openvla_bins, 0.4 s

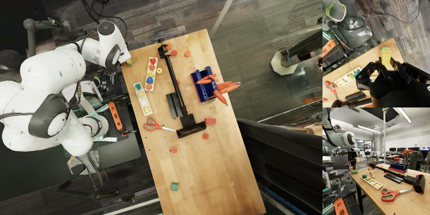R -213 -285 1026, 0 9 100, 25 -96 9, 31. Camera 1072, -1 -6 -100

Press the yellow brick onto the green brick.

128 128 136 129 128 129 0
